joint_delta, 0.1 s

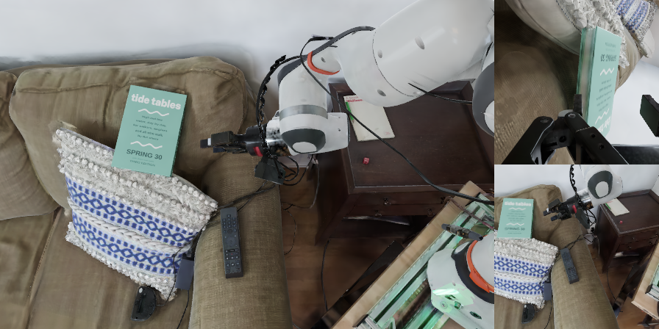R joints 13 26 3 -127 143 137 -95, 618 250 209, 68 62 -40, 4 51 86, 60. Camera 209 473 965, 36 -31 -88, -65 -76 0

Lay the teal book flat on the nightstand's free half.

R507561501546551458473499
